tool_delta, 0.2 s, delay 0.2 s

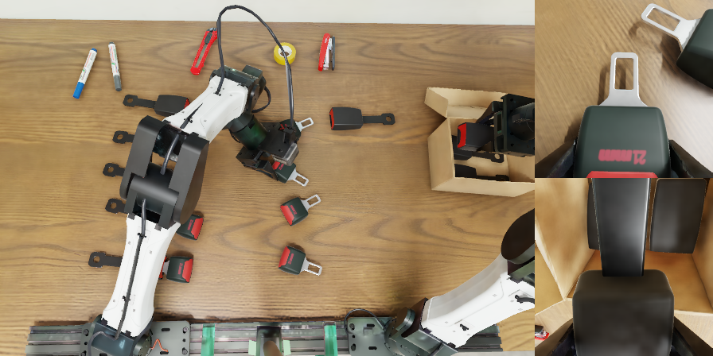R 440 636 311, -17 97 19, -9 18 -98, 49. L 53 770 295, 58 72 -39, -52 -4 -86, 51. Camera 788, 3 94 33, 100 -3 0

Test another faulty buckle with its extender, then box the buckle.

R507501501505499499456 L500500500500500500458
